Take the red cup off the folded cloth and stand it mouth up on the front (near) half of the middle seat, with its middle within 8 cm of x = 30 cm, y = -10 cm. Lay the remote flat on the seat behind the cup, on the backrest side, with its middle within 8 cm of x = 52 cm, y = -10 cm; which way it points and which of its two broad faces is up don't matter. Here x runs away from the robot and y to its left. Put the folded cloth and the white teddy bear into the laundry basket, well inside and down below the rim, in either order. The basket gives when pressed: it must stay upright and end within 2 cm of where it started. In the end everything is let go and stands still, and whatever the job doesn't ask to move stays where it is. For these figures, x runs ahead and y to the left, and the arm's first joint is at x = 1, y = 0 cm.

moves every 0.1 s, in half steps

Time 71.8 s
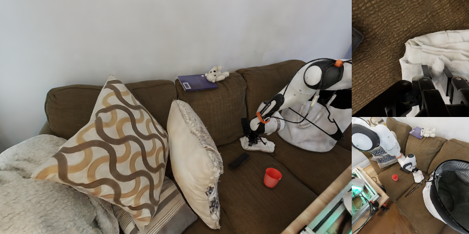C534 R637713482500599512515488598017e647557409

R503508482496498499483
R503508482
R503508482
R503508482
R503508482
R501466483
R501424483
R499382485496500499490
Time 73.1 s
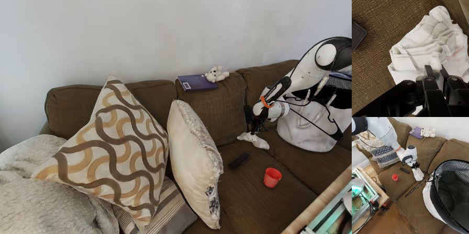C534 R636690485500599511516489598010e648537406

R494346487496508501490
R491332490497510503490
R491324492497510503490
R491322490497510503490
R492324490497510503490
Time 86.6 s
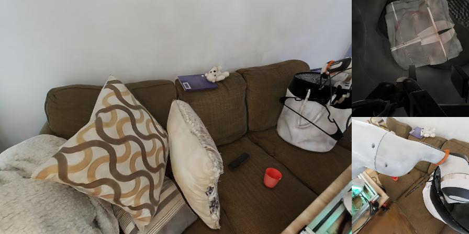C534 R747654500496600492580508559046e695558403

hold
hold
hold
hold
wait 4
R497454505504500499500
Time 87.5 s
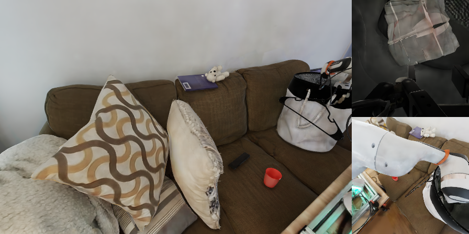C534 R747653501496600493580507559048e694556403

R494408513510500497500
R490368516513500496500
R484348516515500495500
R480346509513500496500
R478352505513500496500
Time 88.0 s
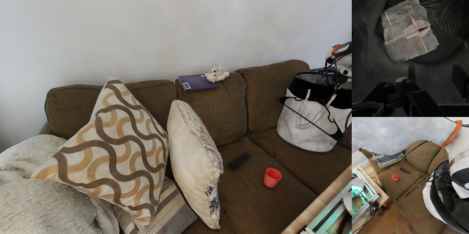C534 R747631506500600499581500559048e691541403

R478362503515498495500
R477366506517496494500
R462372506520490496500
R448376509522484495500
R425388510523474494500
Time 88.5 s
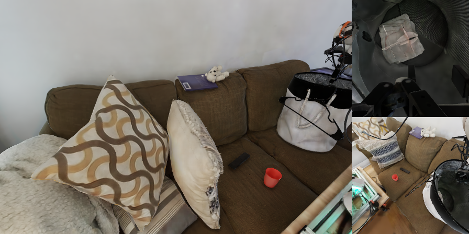C534 R741600511503599512578490561048e684521398

R406398510525466494500
R389410509525458494500
R377420509528454495500
R382442505526456496500
R391460500524460496500
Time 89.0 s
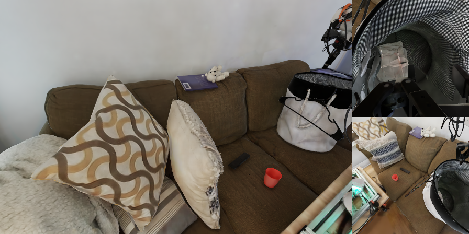C534 R722582517501596528561477576048e675505389

R403476498522464497500
R406490501522466497500
R403500505524466496500
R401504507524468496500
R401512507524468496500
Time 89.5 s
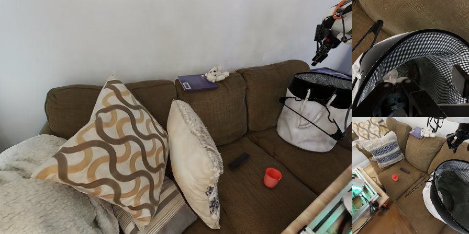C534 R704579520497592539544467583048e670498384

R401518507522470497500
R403522506522470497500
R431516502518478498500
R431518502518478498500
R428516505520476498500
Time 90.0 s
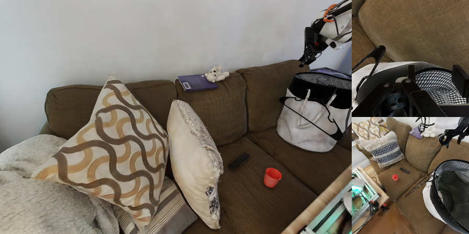C534 R690582523491588546531459586048e668496382

R416520506522474497500e480490492
R435516502518480496500e483492493
R435518502518480496500
R430518506520478496500
R421520509522474495500
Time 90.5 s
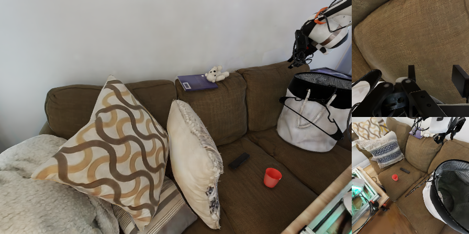C534 R674585526483583553517449585048e665496382

R441518507518482496500
R442522509517482494500
R441526513517480494500
R430530517520476496500
R450528514518482496500
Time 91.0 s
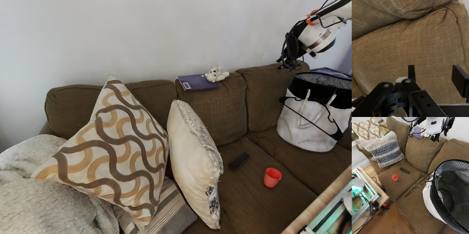C534 R658588527476578557504442581048e664497383

R449530517518482496500
R443530519519482494500
R431530520522478495500
R447526519518484496500
R446526522518484496500
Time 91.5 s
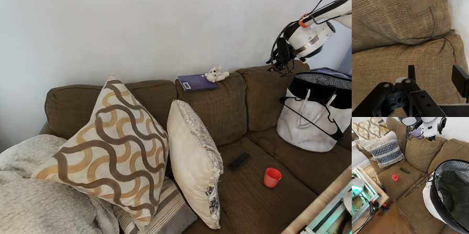C534 R645592529468574560492435576048e664499386

R445526526520482496500
R432526531522478495500
R451522531520484496500
R447524532520484496500
R442526534520484498500
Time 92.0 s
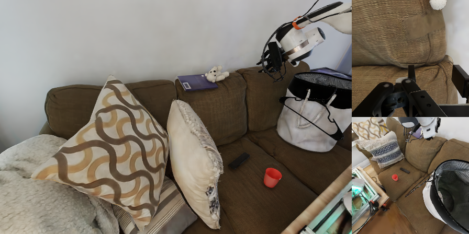C534 R633595531462570561482430569048e665503389

R430528536522480497500
R452524533518486498500
R450526535520486498500
R444526535520484498500
R436526536522482497500
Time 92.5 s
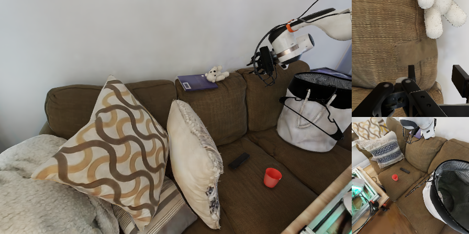C534 R617599534452564561471424557048e667510395

R450524533518488498500
R458524533516490499500
R466520532516492497500
R472518530516492497500
R475516527513494496500
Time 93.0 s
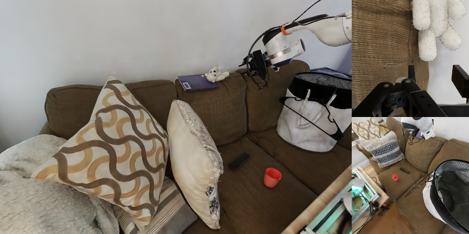C534 R607601536446559560465420549048e667517399

R481516525511496496500
R487514523511498496500
R486514521511498496500
R487514519511498496500
R490514520510500497500
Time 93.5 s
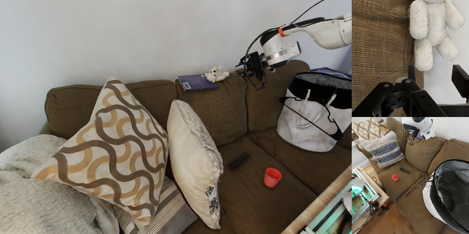C534 R603602537444557559463418544048e667520401

R492514520509500495500
R497512518509502495500
R499510517507502496500
R503510516507504496500
R505510515505504496500
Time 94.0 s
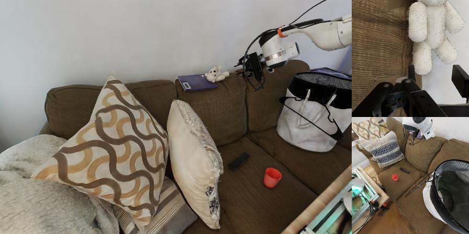C534 R601603538443557559462418542048e667522402

R504510513505504496500
R504510513505504496500
R504508511505504496500
R501506508
R499502504
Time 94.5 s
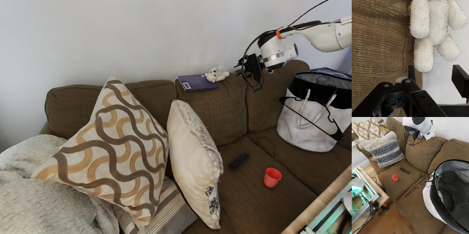C534 R602604539444556561462417541048e667523403

hold
hold
hold
hold
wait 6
R491514518497500499500
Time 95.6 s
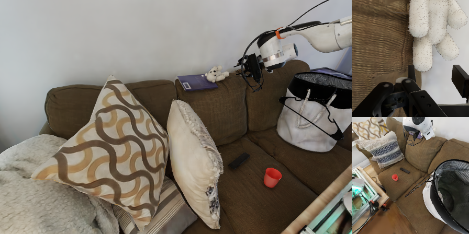C534 R601604540445556562462417541048e665525403

R481528538495502497500
R470540556492504496500
R459548568493504498500
R456544565494504500500
R461538561
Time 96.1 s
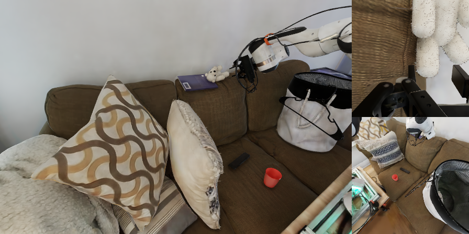C534 R597610547448560562460420544048e656532406

R473532551496502501500
R481526546
R484522541
R485522537
R483520531
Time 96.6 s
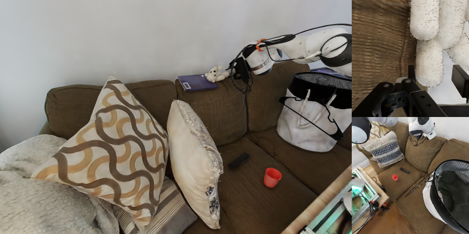C534 R593615553449560562460420544048e649542408

R483520526
R485518524
R484518522
R486516521
R485516520
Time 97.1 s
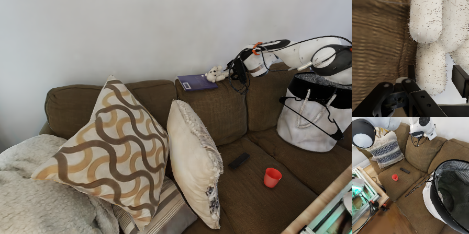C534 R591617557449560562460420544048e646550408

R489514516
R492510513
R494508508
R497504505
R499504503
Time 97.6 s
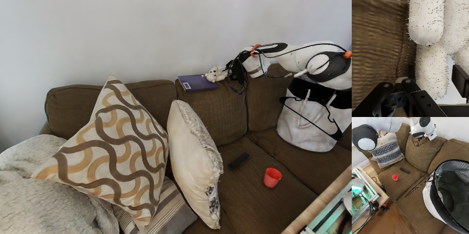C534 R590618558449559562460420544048e644555408

R499504503
R498504501
R498504501
hold
hold
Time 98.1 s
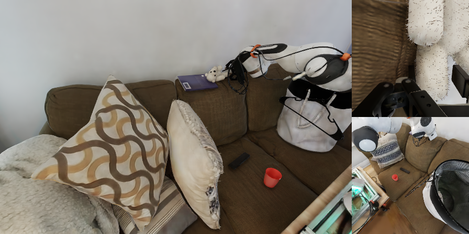C534 R590619558448560561461420545048e644557408

hold
hold
hold
hold
R502500499500500500460
R502500499500500500460
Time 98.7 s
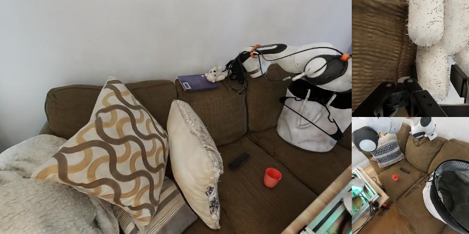C534 R590619558448560561461420545040e643557408

R502500499500500500460
R502500499500500500465
R502500499500500500468
R502500499500500500468
R502500499500500500468
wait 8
R502468487498500501490
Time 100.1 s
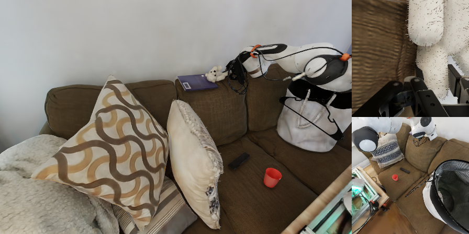C534 R590619559448560561461420545032e644556408

R505436477
R512406458494508500490
R517384442490514501490
R523376417484522501490
R533378395477530501490
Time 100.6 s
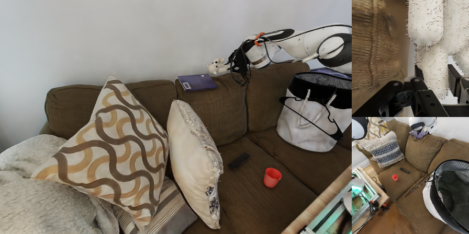C534 R590602554450561562465421550032e646538406

R537418408480526498490
R535454427484520497490
R531486452491514497490
R524504469495510497490
R515506482497508499490
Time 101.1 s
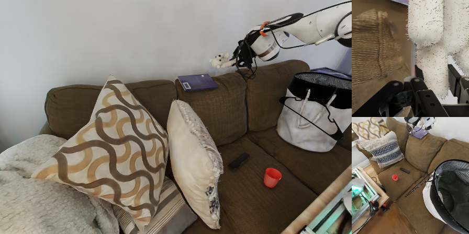C534 R593594545455566561468425558032e647520400

R509500489500508500490
R504492494
R499488496
R497490499
R498494501
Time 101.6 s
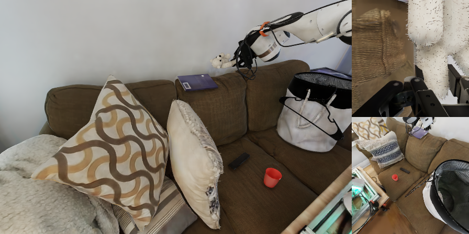C534 R595594544457566562470425559032e646518398

hold
R501502504
R499504503
R499502503
R497502503
R497502503
R497502503
R497502503
R499502503
R524492496498490486490
R551482490497482472490
R573470480495474459490
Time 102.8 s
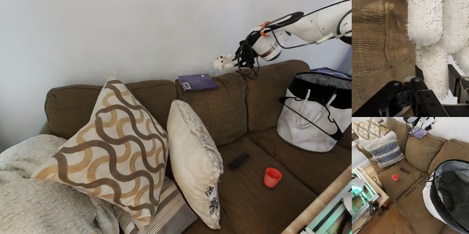C534 R597594544459568561465426558032e646517398

R583460471491470454490
R587458463491468453490
R589460456490466451490
R589466452490466449490
R589470450488466449490
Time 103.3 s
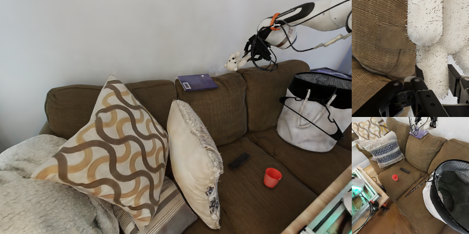C534 R614585541472580553435443550032e648510394

R589470450488466449490
R589470452490466449490
R589470452490466449490
R589470452490466449490
R591468451488466449490
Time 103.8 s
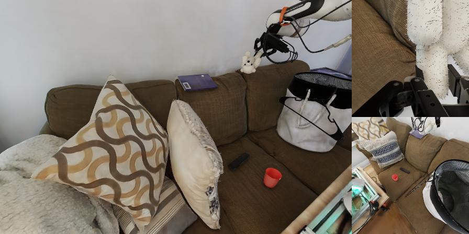C534 R630579537488588547413468537032e650504390

R591468451487466447490
R594466452487466447490
R592466453489466447490
R594468454490466449490
R596468454488466449490
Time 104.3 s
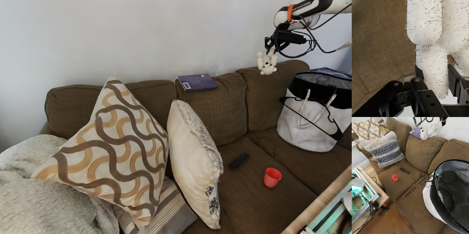C534 R646572533507590543402498520032e651500386

R600472452486464452490
R603472454487464454490
R579480459489472466490
R580484461488470470490
R585486464488466470490
